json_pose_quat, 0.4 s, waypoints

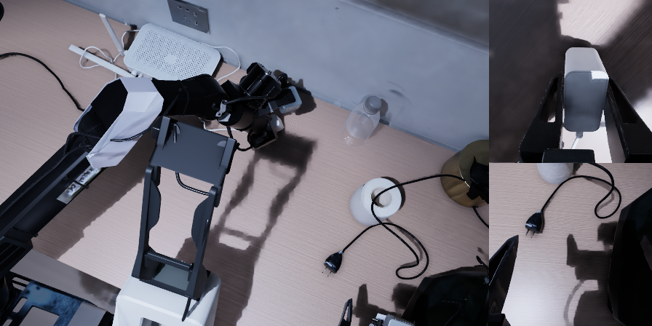R 131 -335 184, 80 -2 -60, -1 -100 3, 101. L 452 -48 38, 33 -34 -88, -77 -64 -5, 28. Camera 72 -117 1007, 28 9 -96, 32 -95 0
{"right": {"position": [0.131, -0.335, 0.184], "rotation": [0.015, 0.894, 0.002, 0.448], "gripper": 0.101}, "left": {"position": [0.452, -0.048, 0.038], "rotation": [0.084, 0.874, -0.418, 0.231], "gripper": 0.028}}

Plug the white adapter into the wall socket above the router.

{"left": {"position": [0.409, -0.031, 0.053], "rotation": [0.104, 0.849, -0.466, 0.225], "gripper": 0.012}}
